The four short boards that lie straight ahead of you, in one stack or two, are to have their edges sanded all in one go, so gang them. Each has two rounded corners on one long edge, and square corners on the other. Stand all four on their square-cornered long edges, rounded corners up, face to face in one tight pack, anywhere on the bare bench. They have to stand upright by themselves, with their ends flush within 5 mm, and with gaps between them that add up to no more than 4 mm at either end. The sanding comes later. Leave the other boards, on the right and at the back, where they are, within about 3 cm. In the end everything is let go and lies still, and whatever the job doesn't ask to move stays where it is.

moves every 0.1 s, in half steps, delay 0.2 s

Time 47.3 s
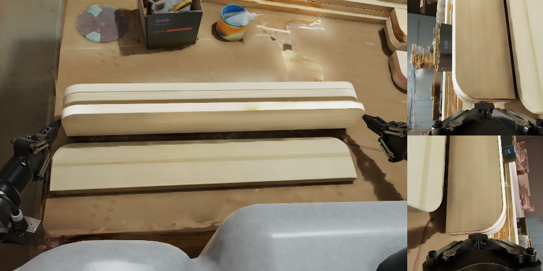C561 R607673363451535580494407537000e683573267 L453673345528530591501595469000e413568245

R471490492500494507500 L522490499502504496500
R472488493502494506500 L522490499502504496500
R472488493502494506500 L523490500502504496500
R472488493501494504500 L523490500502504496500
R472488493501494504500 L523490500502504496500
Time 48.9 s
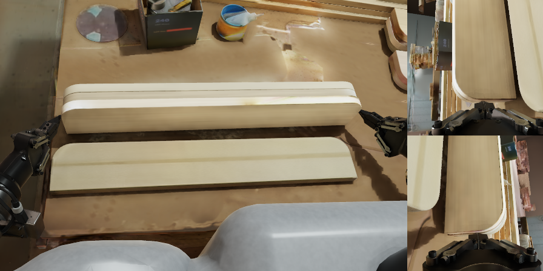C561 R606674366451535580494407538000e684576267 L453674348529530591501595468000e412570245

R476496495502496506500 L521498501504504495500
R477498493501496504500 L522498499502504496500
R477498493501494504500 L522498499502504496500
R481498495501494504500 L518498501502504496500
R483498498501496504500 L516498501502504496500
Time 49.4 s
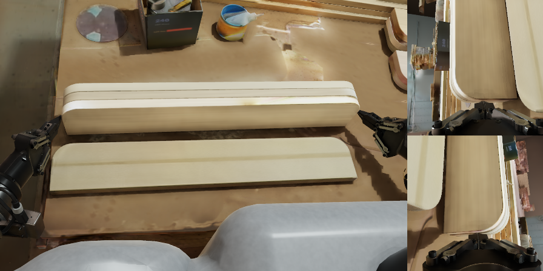C561 R606675367451535580495407537000e684578267 L453675348529529591501595469000e412572245

R486500498 L514500502501504494500
R486498495 L513500500
R486498495 L514500499
R486498495 L514498499
R486498495 L514498499
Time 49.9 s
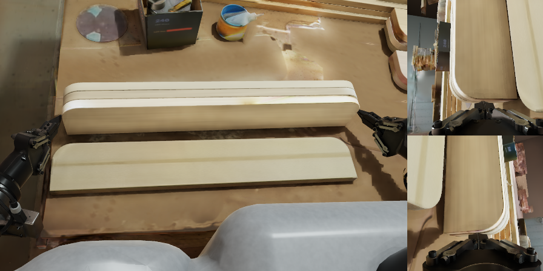C561 R606675367450534580495407536000e684579267 L453675349530528591502595470000e411573245

R486498495 L514498499
R486498495 L514498499
R486498495 L514498499
R486498495 L514498499
R486498495 L514498499
R486498495 L514498499
R486498495 L514498499
R486498495 L514498499
R486498495 L514498499
R486498495 L514498499
R490498497 L510498500
R493500500 L508498501
R498500501 L504498502
R502498503 L500498503
R513496500 L489496498
R523494500 L479494496
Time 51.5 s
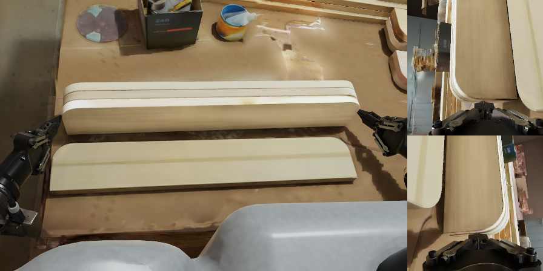C561 R606675367449533579496407536000e684579267 L453675349531528591503595469000e411573245

R520502500492500499500 L481496495496500501500
R509506496483500498500 L487502493491500502500
R501500494476500498500 L494502492486500501500
R497496492472500499500 L497500492482500499500
R496494491469498499500 L498496491480500497500
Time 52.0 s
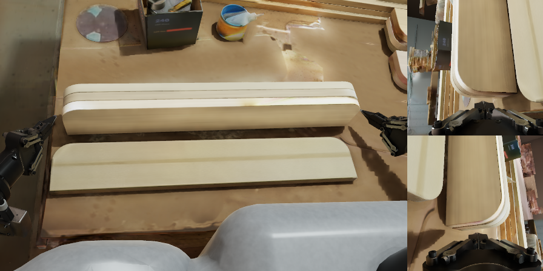C561 R610676366449540576495411545000e683573267 L450675348532532589503594465000e413569245

R494496489464498499500 L497496490480500497500
R496494491463498498500 L497496490479500499500
R496494491465498497500 L497498490479500499500
R497494490466498498500 L498496491478500497500
R498496491466500498500 L497498490476500498500e522456509
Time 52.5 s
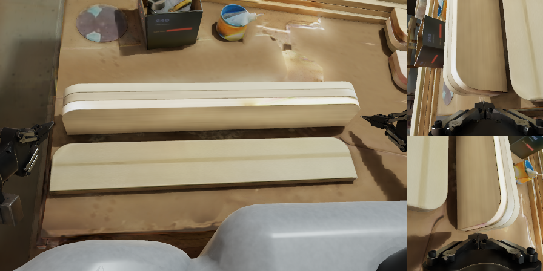C561 R610676363449561560494428569000e680564265 L449676345533546582505586449000e416560244

R504498495465500497500e499500516 L496496491476500498500e523456513
R501500492465500497500e503512520 L497502487474502499500
R504502492465500497500 L497502487474502499500
R501502492464500499500 L496500488473500498500
R502500493464500499500 L496500488473500498500
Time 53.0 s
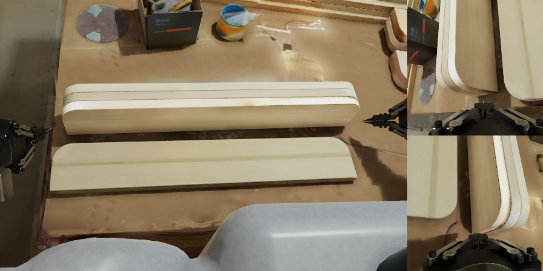C561 R609676358450580533492458590000e680565268 L449676341534564569507571430000e421549245

R501500492463500498500 L493502488473500498500
R501500492464502499500 L492502489470500497500
R503504490464502499500 L490502487469502499500
R505508486462500496500 L490502490469502499500
R507510482461500495500 L490504487466500498500
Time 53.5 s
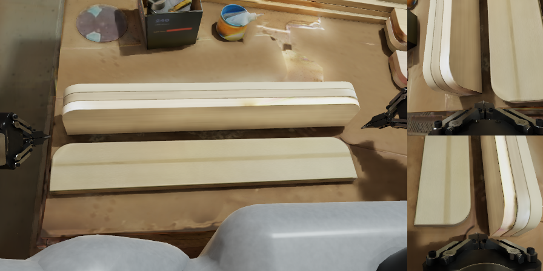C561 R608676354450587504491490599000e682578276 L449677337537579549510549413000e425543249

R507510482462500496500 L490504487466500498500
R505510484465500497500 L490506487466500498500
R505508494480500497500e480496540 L491504494480500500500
R505508494485500497500e486502531 L490504497481500502500
R500506487479502499500 L492506486473500498500
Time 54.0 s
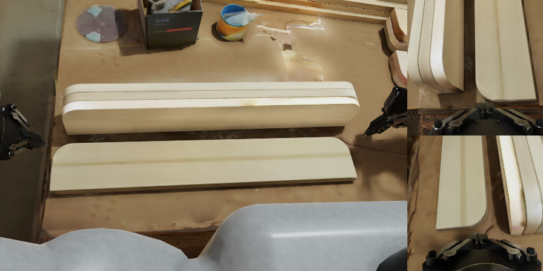C561 R608677349453585476490522597000e672564297 L448678333540589524510522403000e426541258

R500504490482502499500 L492504493479500499500
R504506492486500498500 L489506496480500500500
R500504490486500498500 L493506490479500499500
R500504490486500498500 L491506494480500500500
R501504492489500498500 L494506495483500501500
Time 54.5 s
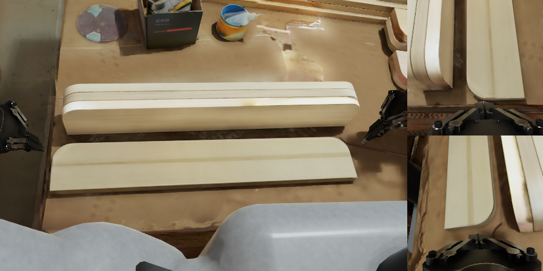C561 R608678346454581464491536593000e668564305 L448679330542591506510502401000e426542266

R501506494490502500500e481492522 L495504496484500499500
R500504493493502500500e481490522 L494504495484500499500
R503506490492500499500 L494506495484500499500
R501504492492500499500 L494506495484500499500
R501504494494500499500 L494506495486498501500
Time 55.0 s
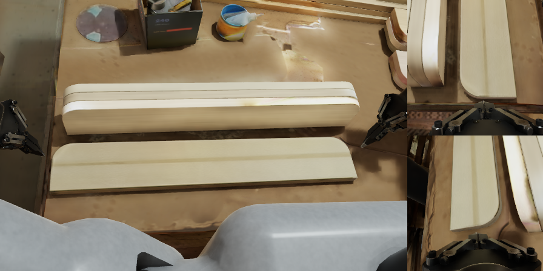C561 R608679344454578457491544589000e664563310 L448679328543590492510486401000e427544274

R500504493496500501500 L494506495486498501500
R498504491496500501500 L495504494484500499500
R498504491494500499500e485490514 L494506495484500499500
R497504492e483488513 L494506495484500499500
R501504494 L494506495486500501500
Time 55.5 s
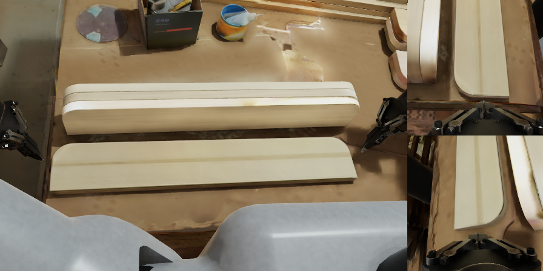C561 R608680342454575453491549587000e663564312 L447680326544587480510473404000e428547282

R500502497 L494504499493500500500
L497502502
hold
hold
hold
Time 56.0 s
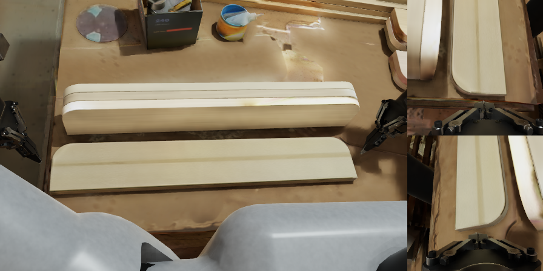C561 R608681341455575452491549586000e661563314 L447681325544585473509466407000e428549287

R500510497 L497514500
R502522496 L497524500
R502524496 L499526498
R497524500 L503524500
R491524502 L508526501
R494516502e485500517 L506518501
R491506502e484494515 L510508500
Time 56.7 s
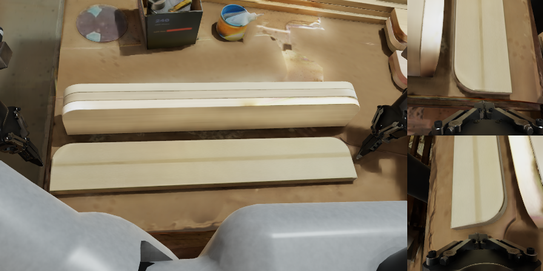C561 R607686340454575452491550586000e660564316 L447686325545585473509466407000e428551289

R488502501 L517504502
R482498499 L522500503
R478494497 L525498503
R477492500 L524496505
R476490501 L526494505
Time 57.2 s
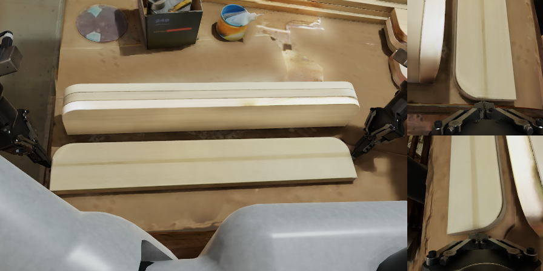C561 R604687340454575452491550586000e658564318 L450688325545585473510466407000e428552290

R476480501 L526486505
R474472499 L526478505
R474468499508500507500 L528472504509502496500e492484463
R478468497513500507500 L530472503516502495500e485480444
R480468500523500510500 L532470506526500495500
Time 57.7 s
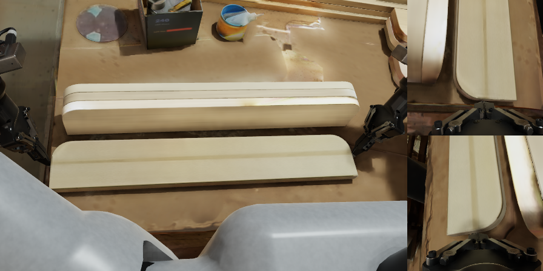C561 R604685341457577454493548587000e658562316 L450686326541587474511466406000e429550289

R480468503530498510500 L530470507532500496500
R480466503534498509500e544480419 L530470507538502496500
R480466503536498511500 L530470507540502497500
R481470505537498509500 L532472506539502498500
R481474505538496511500 L533476507538502496500
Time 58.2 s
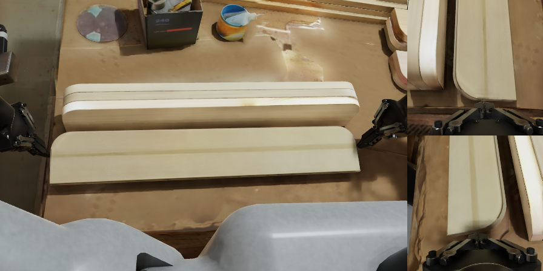C561 R604680343455585474492525597000e667557301 L450681328539592497511492401000e427544271

R480474507538496511500 L533478507538502496500
R482476509537498509500 L532480509539502498500
R480476510537496509500 L533480507539502498500e503496435
R482478509538496511500e515508428 L533482507539502498500e501500442
R483480508538496511500e502486440 L535484506540502497500
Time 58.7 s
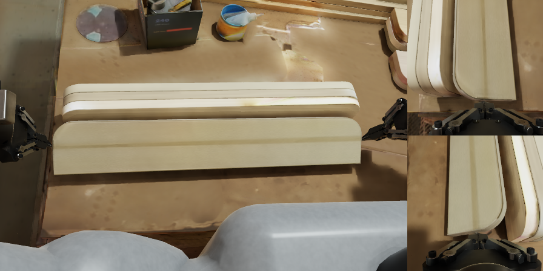C561 R605677348452588504491490599000e677560279 L451676332535589529510527404000e428539254

R482480506537496509500 L535486503538504496500
R484482502536496508500 L535486503536504495500
R482486499533496507500 L535488506535502496500
R481490495520496507500 L533492500522502496500
R479490496519496508500 L531492501519502495500
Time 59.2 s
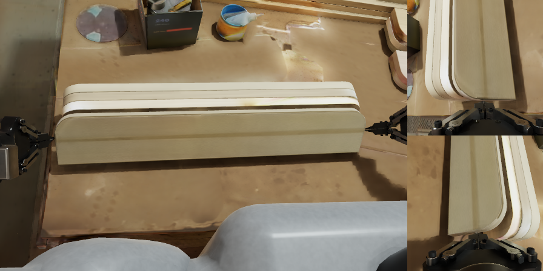C561 R606674352449580531490459591000e677556267 L452673335533577555507556418000e428540243

R478486501524496509500 L530488510526502498500
R479488499523496507500 L532492506526502495500
R479490499523496507500 L532494506525504496500
R477490500522496509500 L529494505525504496500
R474492499522496509500 L526492508525504496500
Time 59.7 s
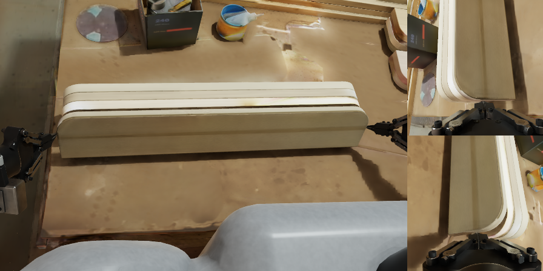C561 R607673355447569549491438578000e676554264 L453672337531562572506574433000e424545241

R473492498516496508500 L525494506516502495500
R475492497516496508500 L526492508518502497500
R474490502522496509500 L526488511524504499500
R476492501523496507500 L526492508526504498500
R476492498515494506500 L526494505516504495500
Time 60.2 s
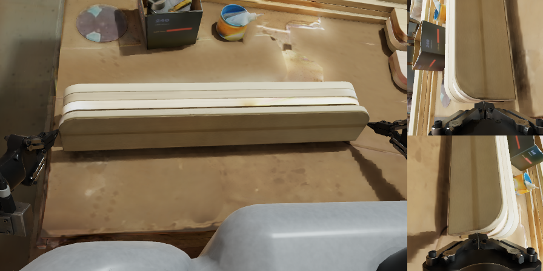C561 R608672357445558561492424565000e678558264 L453672339529549582504585448000e419553241

R478496494520494507500 L527498502522504496500
R476496495534496509500 L526494505536506498500
R477504490519496508500 L528502497522504496500
R476500488502496506500 L525500496506504495500
R475490494501494504500 L526490501504506495500
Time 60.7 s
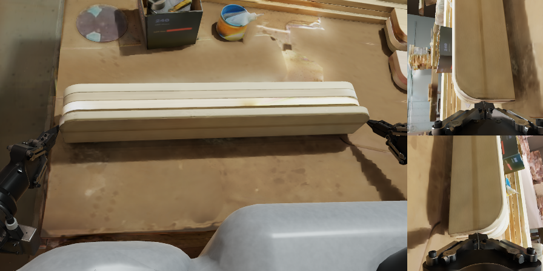C561 R608673358444542572494412547000e681565265 L453672341529531591501595468000e414565243

R475488494501494504500 L527490502504506495500
R475488494502494506500 L526488501502504496500
R475488494502496506500 L527488502502504496500
R477490493501496504500 L527488502504504495500
R477492493501496504500 L527488502504504495500
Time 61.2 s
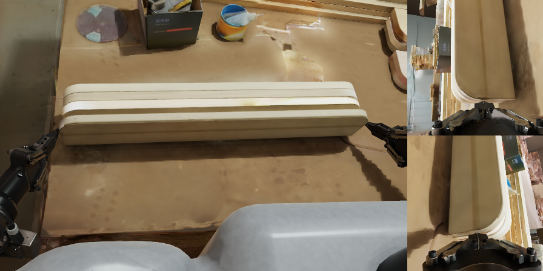C561 R608673358444542571494412547000e681566265 L453673340529530591501595468000e413567243

R477492493501496504500 L527488502504504495500
R474492492501496504500 L526488501504504495500
R475490494501494504500 L526488501504504495500
R474490492499494506500 L526488501502504496500
R474490492499494506500 L526490501502504496500
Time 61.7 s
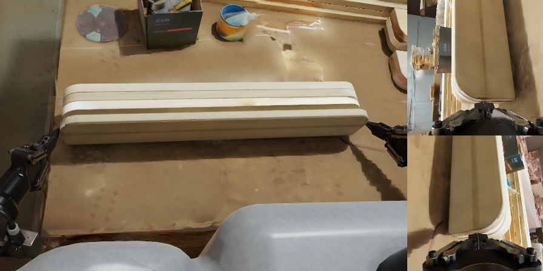C561 R608673358444541572494411546000e681566265 L454673340529530591501595469000e413567243

R475490494501496504500 L526490501501504494500
R477488493501496504500 L527488499502504493500
R475488494501496504500 L527488502504504495500
R475490494502496506500 L527488502504504495500
R475490494502496506500 L526488501504504495500
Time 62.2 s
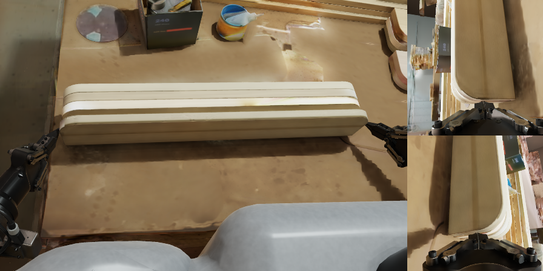C561 R608673358444542572493412547000e681566265 L453673340529530591501595468000e413567243

R477490493499494506500 L526488501502504496500
R476490491499494506500 L526490501502504496500
R475490494501496504500 L527490499502506493500
R476490495501496504500 L528488501502506493500
R475490494501496504500 L526488501504504495500
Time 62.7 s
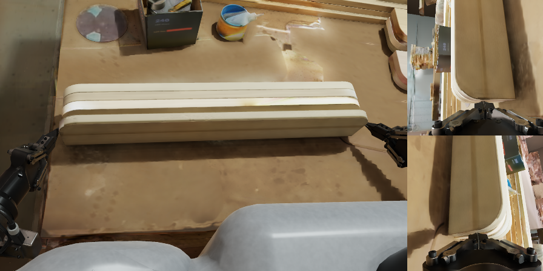C561 R608673358444542571494412547000e681566265 L453673340529530591501595469000e413567243

R474488492502494506500 L524488502502504496500
R475488494502494506500 L524488502502504496500
R475490494501496504500 L526488501504504495500
R477492493501496504500 L527488502504504495500
R477492493499496506500 L527488502504504495500
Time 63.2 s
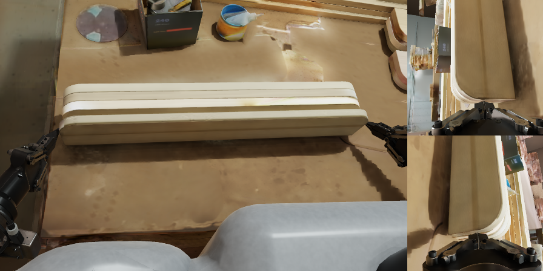C561 R608673358444541572494411546000e681566265 L453673340529530591501595468000e413567243

R475492504499496506500 L526488511502504496500
R475492514501494504500 L526486518502504496500
R476488511502494506500 L527482515504504495500
R476490508502496506500 L528486514505504494500
R476496508501496504500 L528492514502504493500
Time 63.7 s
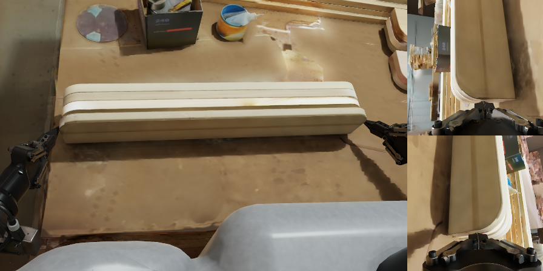C561 R607674360444542571494412547000e682568266 L453673342529530591500595468000e413567243

R476496505501496504500 L527496512504506495500
R476496501502496506500 L526496508504506495500
R478502497502496506500 L524500505504504495500
R481504495502494503500 L524500502504504495500
R480500493501494504500 L524498502504504495500
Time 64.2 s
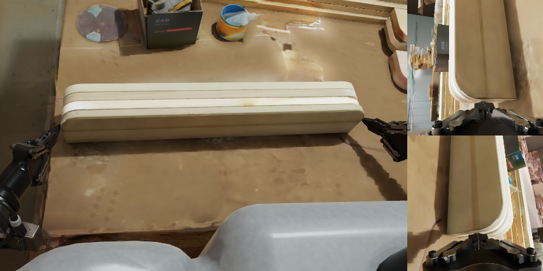C561 R607675362444542572494412547000e682571266 L453675343529530591501595468000e413569243

R484500495 L518498501502504496500
R488502497 L516500501502504496500
R488500497 L516500501502504496500
R489500498 L511500502
R493500500 L507500502
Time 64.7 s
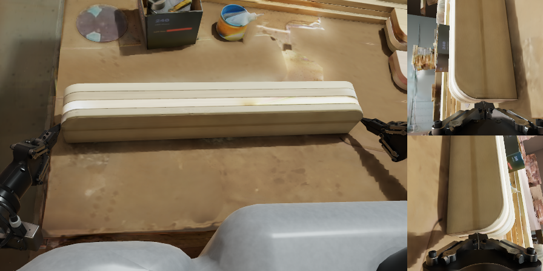C561 R607676362442540571495411546000e683573266 L453675344529528591502595470000e412571243

R493500500 L508498501
R496500501 L506498501
R498498501 L501498502
R501498502 L498498501
R504498502 L496496501
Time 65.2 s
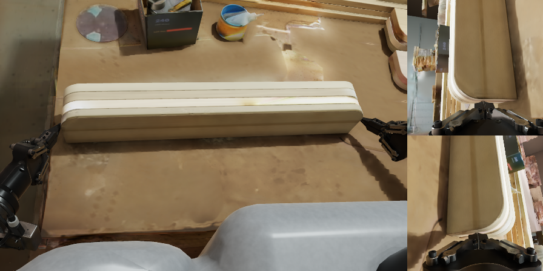C561 R607676363441540571495411546000e683573266 L453675344531528591503595470000e412572244

R508498501 L493496500
R511498502 L490496500
R514500502 L489496498
R513500500 L489496498
R513500500 L490496497
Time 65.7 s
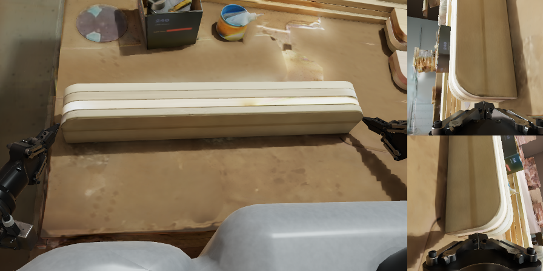C561 R608676363441539570496411546000e683573266 L452675344531528591503595470000e412572244

R510502500 L493498498
R507504500 L496500498
R504504499
R503502500
R503502500
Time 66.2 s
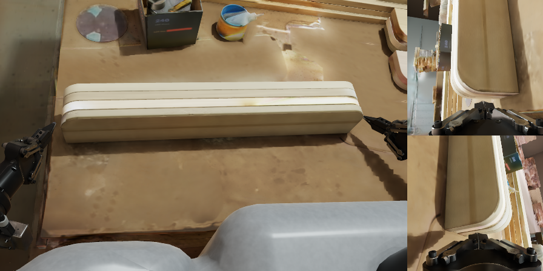C561 R609675363441539570496411546000e683572266 L451674344531527591503595470000e412571243

hold
R505494504495502496540 L497494500492500499540
R508486504486502495540 L494486502482500499540
R503472508484502495540 L492472509479500499540
R503468510481502495540 L494464512476500498540
R499472508485500497540 L496470511482500499540
R500472510485500497537 L498468511483500501536
R503474508479502496522 L497474510476500498521
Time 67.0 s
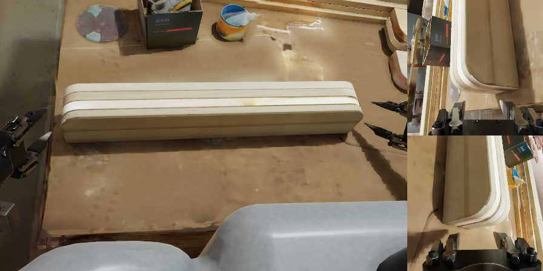C561 R613672364445552565493419558058e680563264 L448672344531543585505588453059e417558241

R501470512484502495509 L497470512479500499509
R500472510484502495500 L495470514477500500500
R503472508478502494500 L496472511470500497500
R503474510484502495500 L497472512480502500500e525458513
R507476515481502495500 L493476513477500500500e525460523
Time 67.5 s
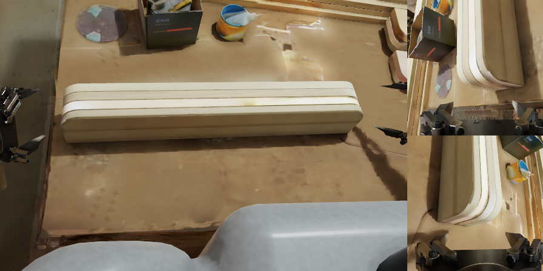C561 R614667365449566555491432573087e677556263 L446667345531561573507575434088e424546240

R507480510472504493500 L490480507466500498500
R508478514486502495500e491482514 L493478513481502502500
R507482512485502494500e490484520 L491480514481500502500
R508484507474504492500 L494486505468498497500
R508474517471504492500 L488474517464500499500
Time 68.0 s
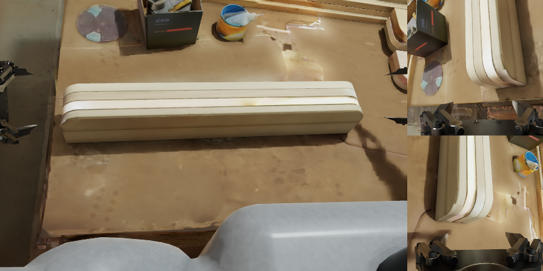C561 R616662367453577543490447584087e675552265 L444662347532575558509558419088e430537244

R511480517471504492500 L488478517463500498500
R507488515486502495500 L491486514480500500500
R503494510 L491494512
hold
hold
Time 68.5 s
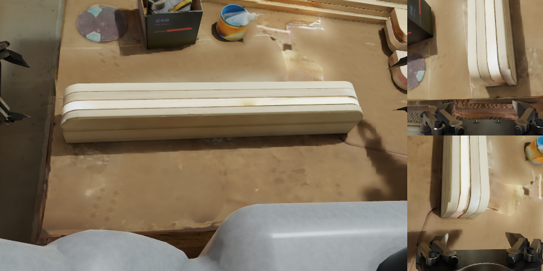C561 R618659369459587528489465593087e673550273 L442658349533587537511536407088e433532254

hold
hold
hold
hold
hold
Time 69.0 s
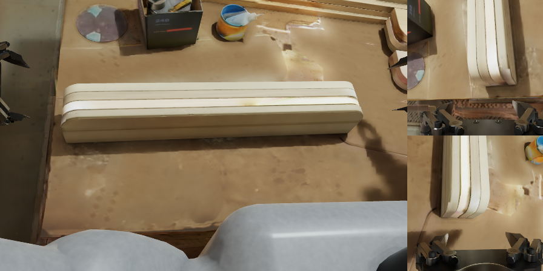C561 R618659369459587528489465593087e673550273 L442658349533587537511536407088e433532254

hold
hold
hold
hold
hold
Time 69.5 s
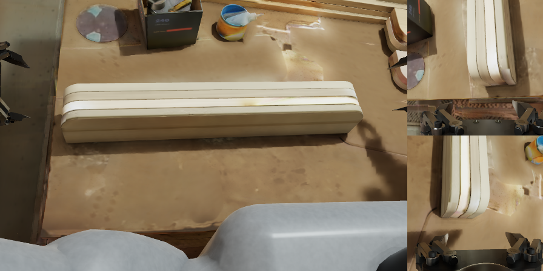C561 R618659369459587528490465593087e673550273 L442658349533587537511536407088e433532254

hold
hold
hold
hold
hold
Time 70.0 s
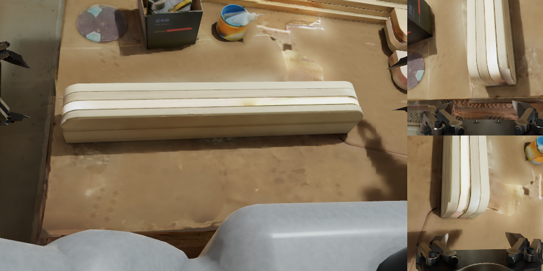C561 R617659369459587528490465593087e673550273 L442658349533587537511536407088e433532254

done
